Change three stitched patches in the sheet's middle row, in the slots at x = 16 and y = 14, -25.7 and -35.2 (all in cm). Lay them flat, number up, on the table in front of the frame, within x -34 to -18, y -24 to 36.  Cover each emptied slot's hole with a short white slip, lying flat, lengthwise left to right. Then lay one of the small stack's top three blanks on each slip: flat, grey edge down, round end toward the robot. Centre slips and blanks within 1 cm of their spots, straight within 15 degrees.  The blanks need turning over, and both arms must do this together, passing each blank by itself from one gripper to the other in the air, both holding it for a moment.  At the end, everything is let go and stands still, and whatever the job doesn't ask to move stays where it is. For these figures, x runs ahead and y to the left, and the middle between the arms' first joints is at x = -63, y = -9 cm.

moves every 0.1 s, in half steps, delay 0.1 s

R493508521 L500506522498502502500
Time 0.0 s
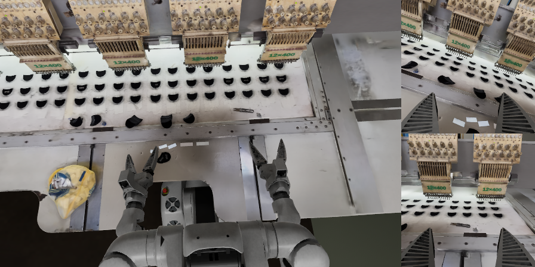C568 R565748340494537593600500506119e551711178 L434755329497538592593467517119e457710171

R487514543498500500500 L499512543499502504500
R479520570496500501493 L498516573497504509493e436600566
R475522591496500501493 L500520593496504511493e420618593
R471522606496500499491 L507516610498508512491
R470522613496500499494 L508516616498508512494
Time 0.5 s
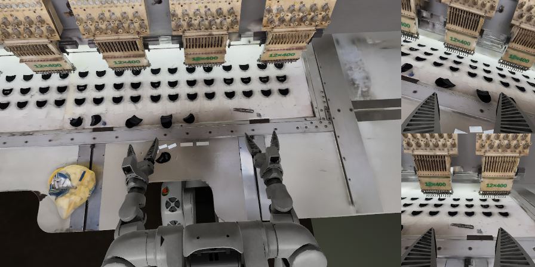C568 R560754354494542591600501506110e552729193 L434761344497542591595474516110e447728185

R471520615496500501492 L500518618498506514491
R471520615496500501495 L498518618498506514494
R473522614496500499492 L495520616496506513492
R472522612496500499494 L495518616496506513494
R472522612496502501491 L495518616496506515491
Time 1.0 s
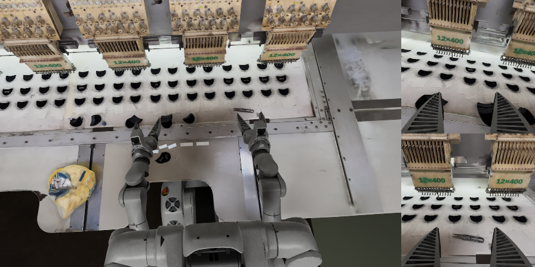C568 R553763381494547588600501506095e550747227 L435768372497546589598484511095e437747218

R470524613496502501494 L493520615496506515494
R470526611496500501492 L493520613496504513492
R470526611496500501495 L493522613496504511494
R470526611496502501492 L493524613495502509492
R468528609494500499495 L493524615495502509494
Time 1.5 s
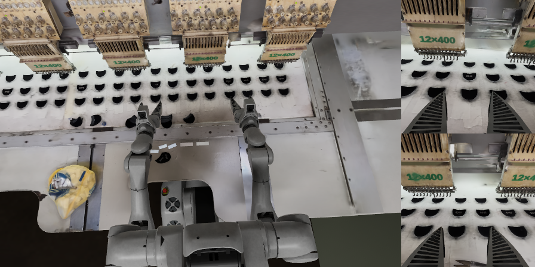C568 R545773408494552585600502505080e545749255 L435776399497550586600495507081e430749247

R469528605494500499493 L494524610495502505493
R473528602496500499500 L491522605496500503496
R473526592498500500495 L496520594496500501495
R480522583498500500500 L498520584
R485518567496502501500 L500514571498500500500
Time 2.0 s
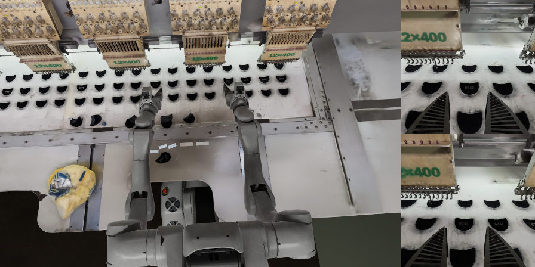C568 R538784431494557582600502506069e541742277 L434785423496555583600498506070e428743271

R488512559 L500512559
R488506547500500500500 L502504546498500500500
R492506536e506482535 L500504536
R497500521 L502498522
R502494510 L502494510
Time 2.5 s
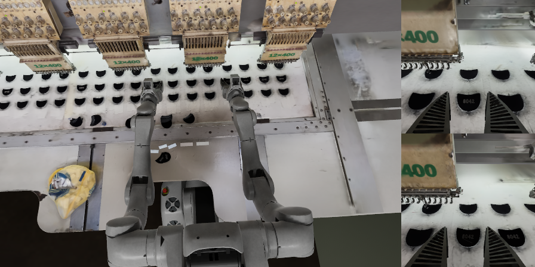C568 R535788442494559580600502505069e539736288 L433789435496557582600498506069e429737283

R501494504 L503496504
R498496502 L500498502
hold
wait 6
R501502504498502500495 L501500506500500500494
R501504508498504500495 L500502510500498500494
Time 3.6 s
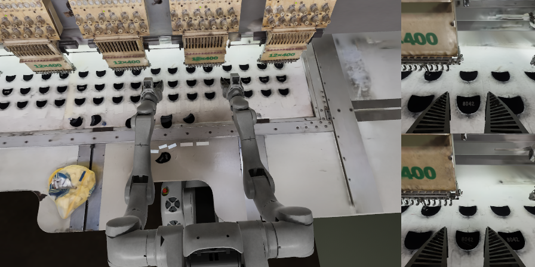C568 R535788443495559581600502505067e539736289 L433789436496557582600498506067e429736284

R499502508 L500502510
R501502508500504500500 L497502509
R504504510 L495502509
R501504508500504502500 L497500509
R505502507 L497500509500496500500
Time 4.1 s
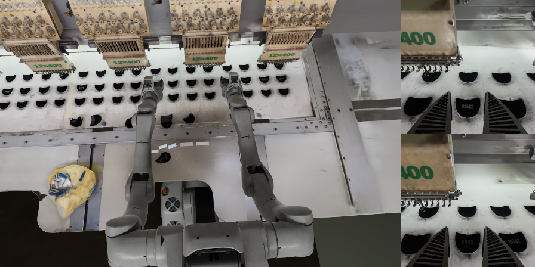C568 R535788445497559580600501502063e538734292 L434790438496557582600498507063e429735286

R501504508498504500500 L498502511
R503504508 L498502511
R501504506e509500507 L495504505
R503508504e512504502 L496508501
R508510501 L496510499
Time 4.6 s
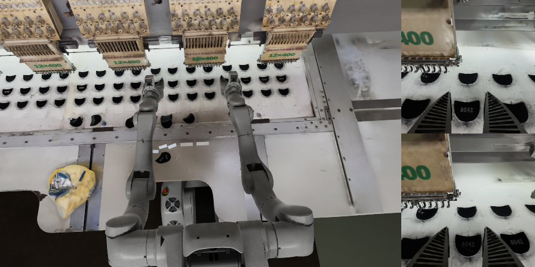C568 R535790447498560580600502500063e538733293 L434791440495557582600498508063e430734288

R504508499 L496510499
R500510500 L498510498
R500512498 L498512498
R500512498 L498512498
R498510498 L500510498
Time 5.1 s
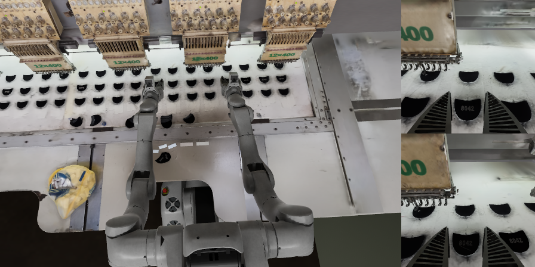C568 R536792447499560580600502500063e539733294 L433793440494557582600498508063e430734288

R498510498 L500508498
R498508498 L500508498
R500508498 L500510498
R498508498 L500510498
R498508498 L500508498
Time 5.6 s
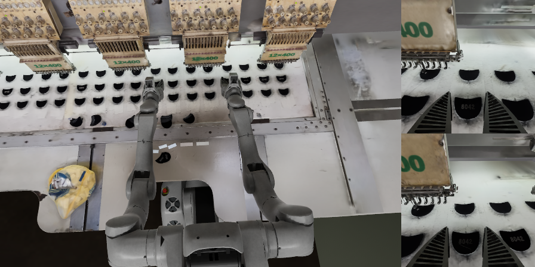C568 R536793447499560580600502500063e539733294 L433794440494557582600498508063e430734288

R498508498 L500508498
R498510498e510504498 L500510498
R500500500 L500500500
R500500500 L500500500
R498500498
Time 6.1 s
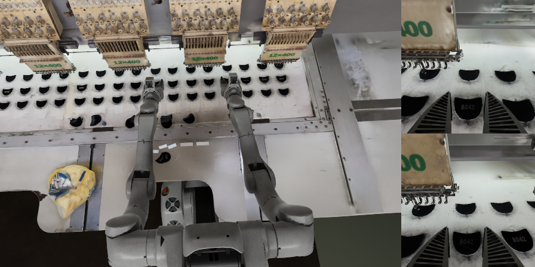C568 R535793447499559580600502500063e540733294 L433795440494556583600498508063e430734288

R496500499
R495502497 L500504498
R495502497 L500504498
R497502496
R497504496
R497504496 L500502498
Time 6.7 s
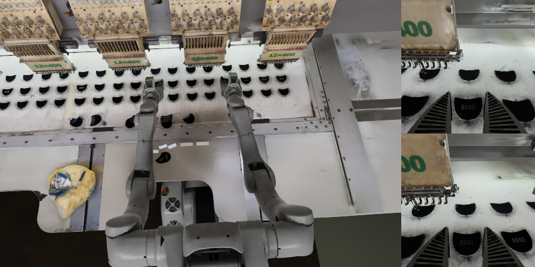C568 R535793447499560580600502500063e540733294 L433795440494557582600498508063e430734288

R499504496
R499506496502500500500 L501502496
R499504496 L501504496
R502504498 L501504496
R502504498 L499506496
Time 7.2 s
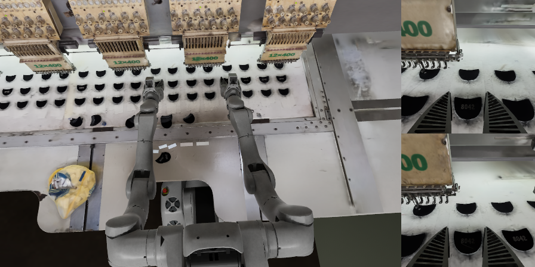C568 R535794447499559581600502500063e540734293 L433795440494557582600498508063e430734288

R502504498 L499506494
R501506496 L501506494
R501506496 L499506496
R502504498 L499506496
R502504498498502500495 L499506496500498500495
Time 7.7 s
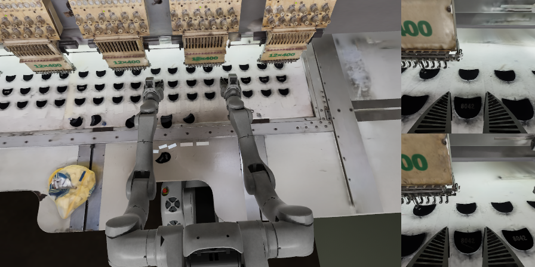C568 R535794447499559581600502500063e540734293 L433795440494556582600498508063e430734288

R502504498498502500495 L499506496500498500495
R504504497498500500495 L501506496500500500495
R506504497500500500495 L504506497500500500495
R504504497500500500495 L504506497498500500495
R504504499498500500495 L504506497498500498495
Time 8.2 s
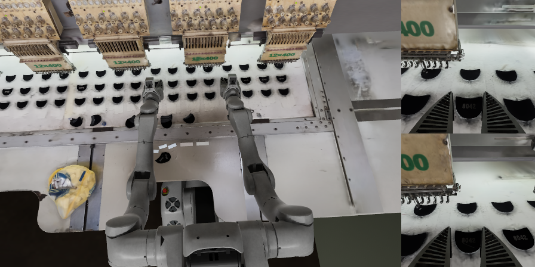C568 R534794446499559581600502500055e540734293 L433795440493556583600499509055e431734287

R504504499498500500495 L504506497498500498495
R504504499498500500495 L504506497500500500495
R504504499500502500495 L506506497500502500495
R504504499500502500495 L506506497500502498495
R504504499498500500495 L503506495498500498495
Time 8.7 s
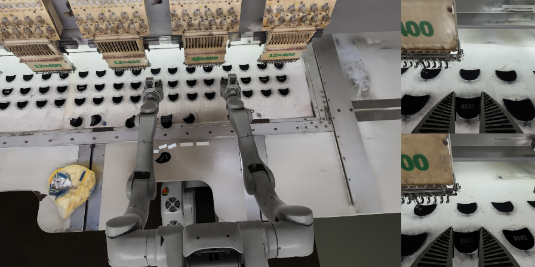C568 R534794447499559581600502500046e540734293 L433795440493556583600499509047e431734288

R504504497498500500495 L503506495498500500495
R504506497498500500495 L503506495498500500495
R504504499500500500495 L504506497498500500509
R504504499500500500509 L504506497
R506504499 L501506496
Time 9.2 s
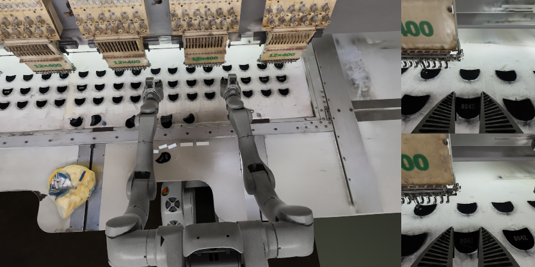C568 R534794447499559581600502500045e540734293 L433795440493556582600499509046e431734288

R504504497 L501506496
R504504497 L502506498
R504504497 L502506498
R504504499 L502506498
R504504499 L503506495
R504504499 L503506495
R504500499 L502500498
R504494499 L502496498
R502478488 L498478488
R499460480 L494458479
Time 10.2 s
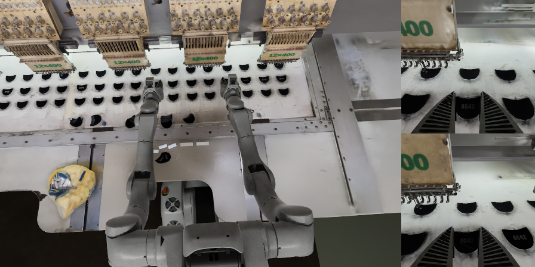C568 R535793446499559581600502500045e540735292 L433794439494557582600499509046e431735287

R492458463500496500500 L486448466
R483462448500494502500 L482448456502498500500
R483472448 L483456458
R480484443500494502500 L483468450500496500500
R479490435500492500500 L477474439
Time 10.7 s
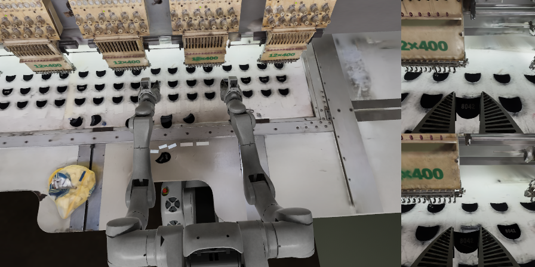C568 R532784435496559581600502503045e541740283 L431782430493557582600499510046e429739279

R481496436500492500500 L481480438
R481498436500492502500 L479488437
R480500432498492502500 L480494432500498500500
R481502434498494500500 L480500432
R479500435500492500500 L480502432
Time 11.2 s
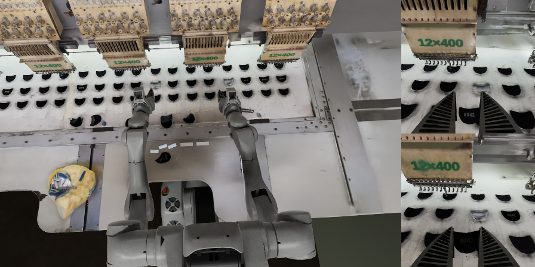C568 R528783419491559580600502510045e543746269 L425778414491557582599499512045e428744267

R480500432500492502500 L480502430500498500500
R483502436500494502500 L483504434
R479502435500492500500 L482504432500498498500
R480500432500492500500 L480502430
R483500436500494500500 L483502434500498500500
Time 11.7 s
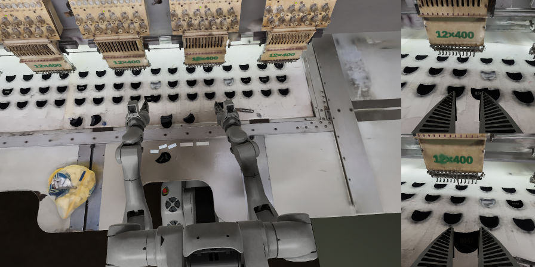C568 R523783403486559579599502516045e546749255 L420778397490557582599498514045e427748252

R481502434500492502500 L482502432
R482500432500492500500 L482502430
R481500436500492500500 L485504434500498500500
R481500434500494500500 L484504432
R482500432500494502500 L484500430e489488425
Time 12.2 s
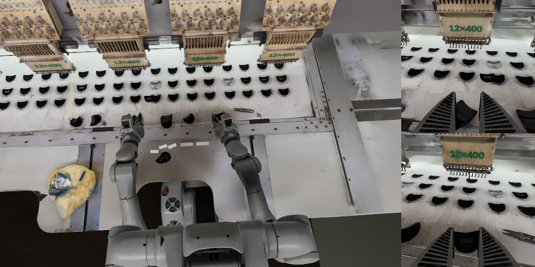C568 R518783387481559578598502522045e550750241 L414778381488557581599498515045e426748235

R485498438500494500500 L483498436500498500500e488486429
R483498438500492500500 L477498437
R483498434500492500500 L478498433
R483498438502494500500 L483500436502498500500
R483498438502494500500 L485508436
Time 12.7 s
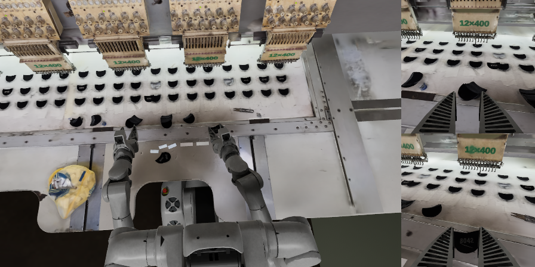C568 R514783370476560577596502528045e555748226 L409778364487557581598498517045e425744217

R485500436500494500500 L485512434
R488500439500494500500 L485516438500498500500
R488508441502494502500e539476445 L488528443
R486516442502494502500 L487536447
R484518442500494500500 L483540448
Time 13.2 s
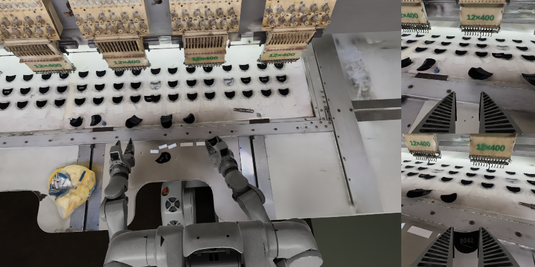C568 R510785354472559575594502534045e562743213 L405783349486557581598498518045e427737200

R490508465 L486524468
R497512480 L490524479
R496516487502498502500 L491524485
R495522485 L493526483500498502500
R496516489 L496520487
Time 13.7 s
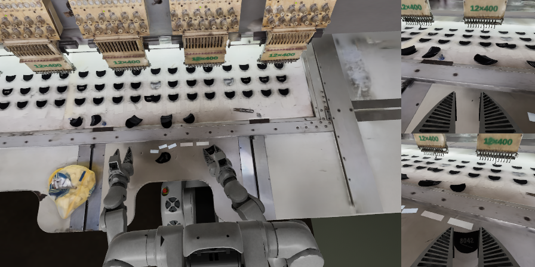C568 R507790346469559574593503536045e567739205 L403791341486557581598498519045e428732191

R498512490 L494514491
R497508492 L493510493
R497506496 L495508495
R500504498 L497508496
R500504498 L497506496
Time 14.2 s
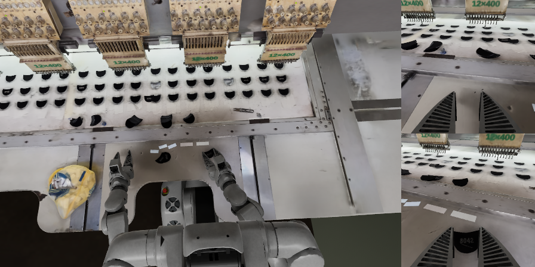C568 R507794343469560574593503537045e568737203 L402795339485557581598498520045e429731189

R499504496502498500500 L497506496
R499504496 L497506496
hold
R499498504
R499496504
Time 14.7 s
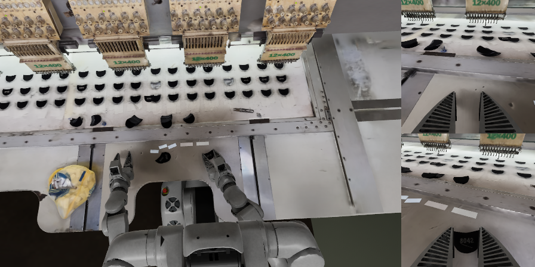C568 R507795342469559574593502537045e569737202 L402796338485557581598498520045e430730189

R498496502
R499496504
R499496504
R498498502
R498498502
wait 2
R500498502500500500514 L500496498
R500498502500500500512 L500490498
R500500500500500500506 L502472510500500500514
L503456520
R494488501 L511436543504500499496
